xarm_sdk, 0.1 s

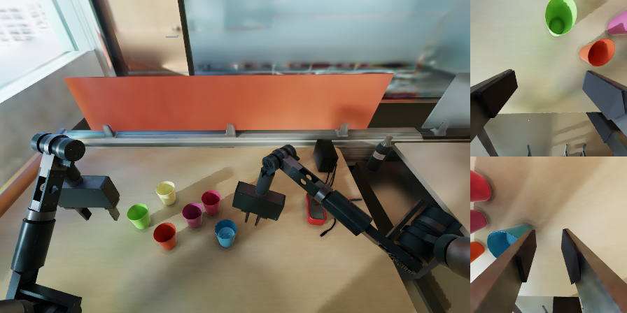R 536 -44 120, 3 13 -99, -27 -95 -14, 29. L 481 415 230, 2 0 -100, -1 -100 0, 80. Base. Camera 104 1 809, 74 2 -67, 1 -100 -1
right.set_servo_cartesian([536.2, -44.3, 120.0, -172.2, 0.4, -15.6])
right.set_gripper_position(303)
left.set_servo_cartesian([480.8, 415.0, 229.5, 179.9, -1.3, -0.7])
left.set_gripper_position(850)
base.move(0.0, 0.0, 0.0)

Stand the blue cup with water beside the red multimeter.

right.set_servo_cartesian([515.6, 0.9, 133.8, -171.6, 0.5, -11.0])
right.set_gripper_position(298)
